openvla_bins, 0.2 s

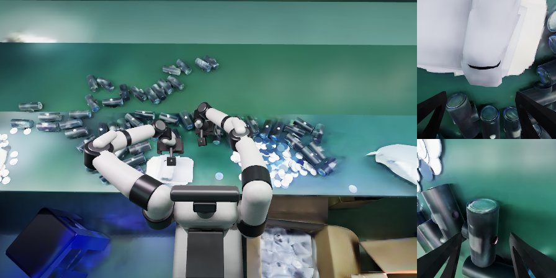R 18 -23 1323, 47 44 77, -88 15 45, 56. L -195 69 1224, -18 48 86, -98 1 -21, 81. Camera 1233, 0 -46 -89

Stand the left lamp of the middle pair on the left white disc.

132 131 132 128 128 128 162 128 128 128 128 128 128 233
